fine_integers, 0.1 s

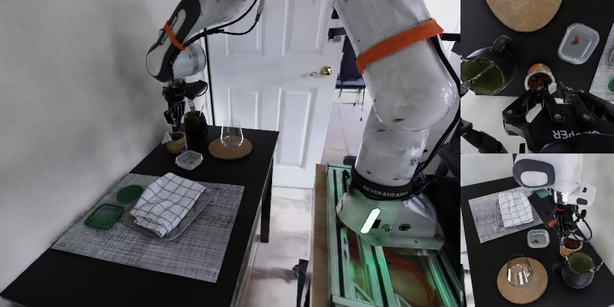R 654 -221 117, 11 2 -99, -6 100 1, 22. Camera 170 510 521, 29 -79 -54, -95 -31 -5
65395,-22124,11693,-900,30289,225,2229

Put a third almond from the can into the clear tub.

68465,-24501,10499,-1334,30553,108,2217
